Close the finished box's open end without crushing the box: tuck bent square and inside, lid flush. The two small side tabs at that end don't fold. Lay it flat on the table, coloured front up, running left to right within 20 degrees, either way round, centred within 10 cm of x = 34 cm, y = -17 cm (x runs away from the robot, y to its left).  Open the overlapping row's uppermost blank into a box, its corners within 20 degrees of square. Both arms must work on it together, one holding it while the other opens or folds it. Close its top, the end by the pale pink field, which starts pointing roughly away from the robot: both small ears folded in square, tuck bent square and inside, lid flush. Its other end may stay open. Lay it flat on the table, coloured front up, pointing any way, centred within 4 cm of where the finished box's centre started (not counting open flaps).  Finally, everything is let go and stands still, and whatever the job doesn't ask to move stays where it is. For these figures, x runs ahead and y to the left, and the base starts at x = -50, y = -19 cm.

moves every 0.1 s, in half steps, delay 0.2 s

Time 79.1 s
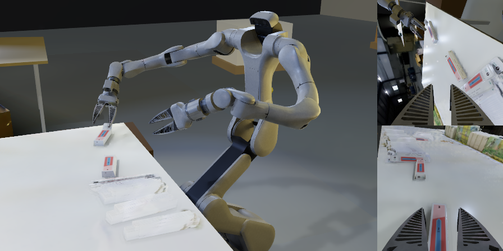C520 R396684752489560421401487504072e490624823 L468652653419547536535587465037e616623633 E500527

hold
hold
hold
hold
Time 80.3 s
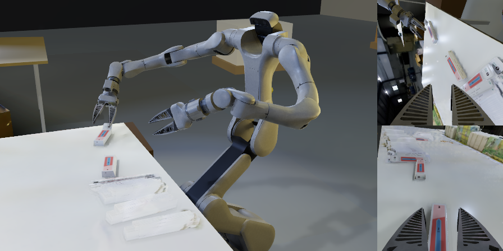C520 R396684752489560421401487504072e490624823 L468652653419547536535587465039e616623633 E500527

done
